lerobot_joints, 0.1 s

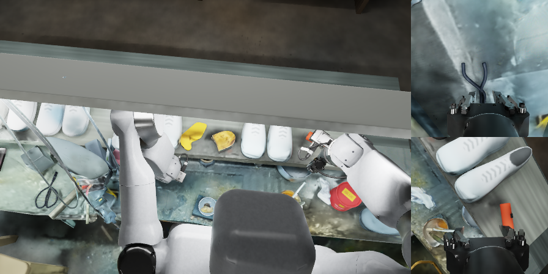R joints -64 -64 22 124 91 -25 -28, 386 -304 333, 28 -1 -96, 82 -51 25, 76. L joints 125 81 -36 -117 -70 32 -9, 376 308 38, 24 34 -91, -94 30 -14, 35. Camera -17 56 1360, 39 2 -92, 10 -99 2
{"right_j1.pos": -64.3, "right_j2.pos": -64.3, "right_j3.pos": 22.2, "right_j4.pos": 124.2, "right_j5.pos": 90.9, "right_j6.pos": -25.5, "right_j7.pos": -27.9, "right_grip.pos": 87, "left_j1.pos": 125.5, "left_j2.pos": 81.3, "left_j3.pos": -35.6, "left_j4.pos": -117.4, "left_j5.pos": -70.0, "left_j6.pos": 31.8, "left_j7.pos": -8.6, "left_grip.pos": 40}

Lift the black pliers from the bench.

{"right_j1.pos": -64.3, "right_j2.pos": -64.3, "right_j3.pos": 22.2, "right_j4.pos": 124.2, "right_j5.pos": 90.9, "right_j6.pos": -25.5, "right_j7.pos": -27.9, "right_grip.pos": 87, "left_j1.pos": 128.5, "left_j2.pos": 80.8, "left_j3.pos": -34.7, "left_j4.pos": -113.0, "left_j5.pos": -69.3, "left_j6.pos": 30.4, "left_j7.pos": -7.8, "left_grip.pos": 39}
